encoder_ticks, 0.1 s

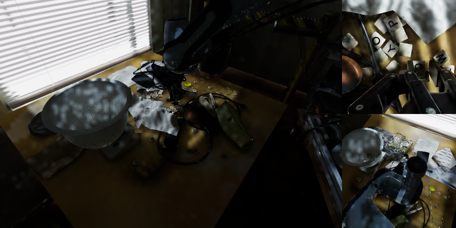R joints 0 45 -18 -100 20 143 106, 630 -188 17, 0 0 -100, 72 -69 0, 28. Camera 479 479 542, 18 -73 -66, -97 -25 1
2047,2556,1845,907,2271,3673,3257,28

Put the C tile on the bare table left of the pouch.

2049,2550,1843,909,2270,3657,3263,28
